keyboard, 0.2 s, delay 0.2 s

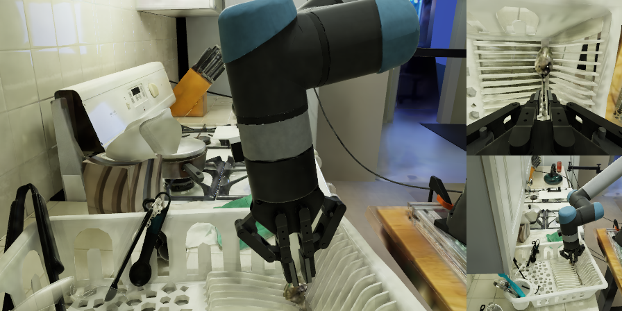R 79 269 386, 20 98 2, 97 -20 12, 11. Camera 365, 0 31 95, 100 0 0

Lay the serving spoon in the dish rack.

> f5
